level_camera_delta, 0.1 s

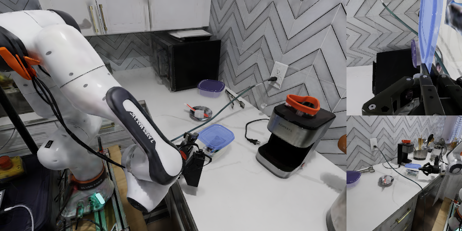R 81 470 518, 55 5 83, -9 100 0, 8. Camera 583, -1 58 82, 100 2 0

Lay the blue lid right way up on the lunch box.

R495508500501498498492
